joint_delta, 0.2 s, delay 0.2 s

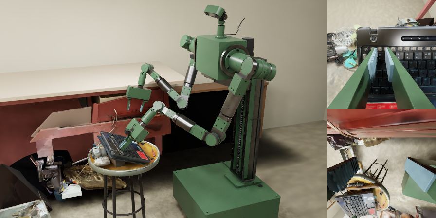R joints 115 -106 -57 -119 -20 117 47, 394 -398 128, 28 1 -96, -96 -3 -28, 86. L joints -107 -101 143 -90 29 82 -56, 592 93 111, 70 2 -72, 5 -100 2, 15. Camera 938 1681 909, -32 -88 -34, -94 34 0

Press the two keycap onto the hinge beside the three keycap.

L501503498511500484494485
